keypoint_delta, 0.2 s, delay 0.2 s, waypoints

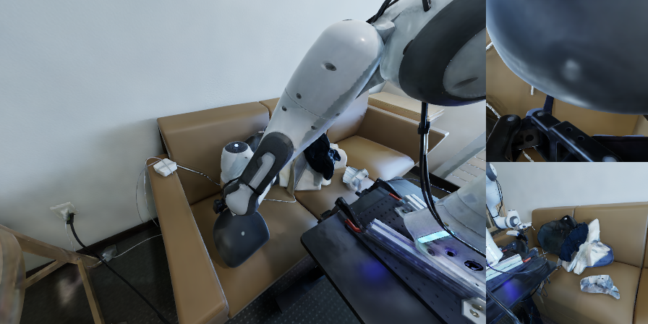R -24 609 364, -6 100 -1, -81 -5 -58, 87. Camera 760, 4 67 75, 100 -6 0

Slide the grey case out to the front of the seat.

R536504479508498505508502491
